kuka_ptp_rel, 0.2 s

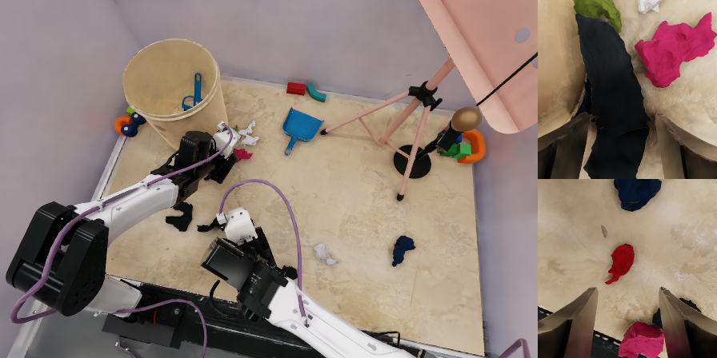R joints 69 105 78 -41 18 35, 166 54 77, 40 22 -89, 51 -86 2, 55. L joints -13 104 54 4 -1 19, 425 220 29, 68 -16 -71, -42 -88 -21, 60. Camera 150 5 751, 32 7 -94, 19 -98 0

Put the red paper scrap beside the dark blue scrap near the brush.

R: PTP_REL {A1 -0.03, A2 0.32, A3 -0.19, A4 0.78, A5 -0.01, A6 0.26}
R: GRIP(55.3)
L: GRIP(55.4)
